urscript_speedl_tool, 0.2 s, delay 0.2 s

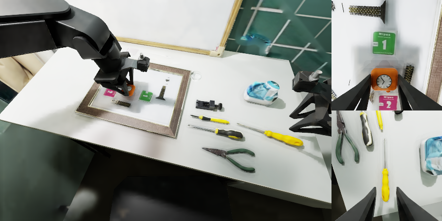R 296 303 142, -23 97 11, 40 0 92, 33. L -117 358 282, 24 97 -5, -21 0 -98, 40. Base. Camera 393, 0 87 49, 100 0 0

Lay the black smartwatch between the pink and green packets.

speedl(in_tool([0.000, 0.000, 0.000, 0.00, 0.00, 0.00]), a=5) # right
rq_move(169) # right
speedl(in_tool([-0.008, -0.005, 0.015, 0.02, 0.00, 0.00]), a=5) # left
rq_move(181) # left
set_base([0.000, 0.000, 0.00])
